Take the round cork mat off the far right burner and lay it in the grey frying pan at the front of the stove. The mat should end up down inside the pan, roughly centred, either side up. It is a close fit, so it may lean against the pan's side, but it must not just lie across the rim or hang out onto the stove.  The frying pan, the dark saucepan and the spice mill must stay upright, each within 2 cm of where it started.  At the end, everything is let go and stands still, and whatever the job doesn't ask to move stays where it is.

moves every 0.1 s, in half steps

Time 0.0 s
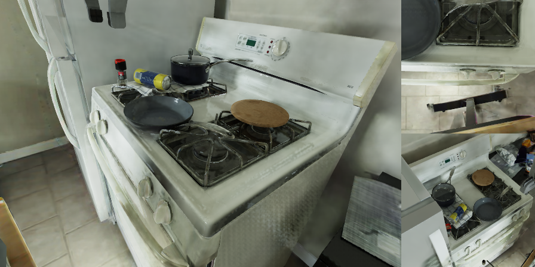C532 R468508333499600497562498422079e377421265

R516508521498498497500
R531516539494494492500
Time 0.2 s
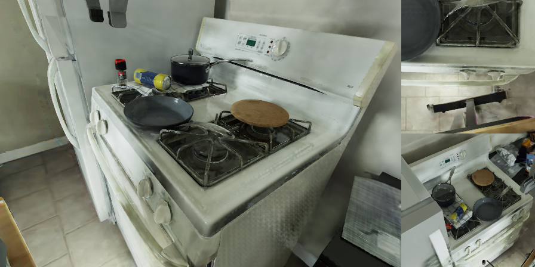C532 R468508333500600498562498422078e377420266

R547526560491490489500
R557536575485490488500
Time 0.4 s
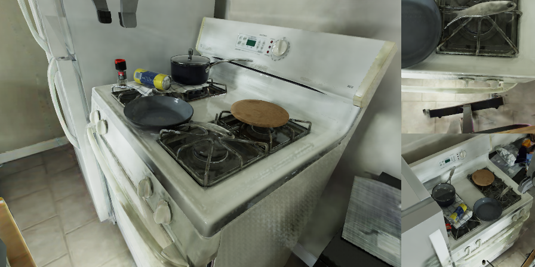C532 R471509337504600497564495424078e380419268

R563542580484490487500
R566546585482492488500
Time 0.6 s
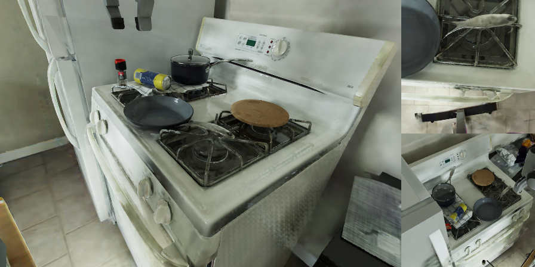C532 R474510341507600495566492425078e384417272

R568548584482492488500
R568548584485492488500
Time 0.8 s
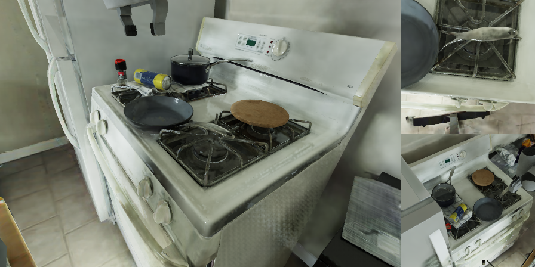C532 R478513346511599491568486428078e390415278

R570548583485492488500
R571550582486492486500
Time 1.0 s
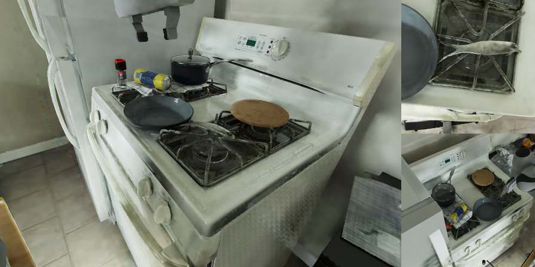C532 R482515352514598489569482430078e397414283

R572550579486492486500
R572552579487492487500
